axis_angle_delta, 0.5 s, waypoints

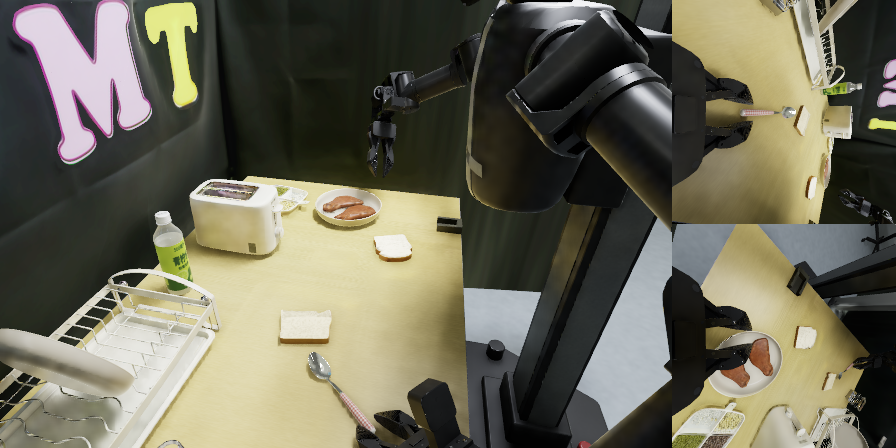R 314 -392 119, -9 60 -79, 88 41 21, 24. L 210 400 20, 64 -58 -50, -67 -74 0, 31. Camera 171 805 662, 20 -83 -52, -97 -23 0

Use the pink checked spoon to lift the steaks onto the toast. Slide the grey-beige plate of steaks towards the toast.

right position: -0.2 -1.2 -1.4; rotation: -0.06 -0.74 0.67 1.8; gripper: 2.4
left position: 0.0 0.2 0.3; rotation: 0.02 -0.99 0.13 0.1; gripper: 3.6
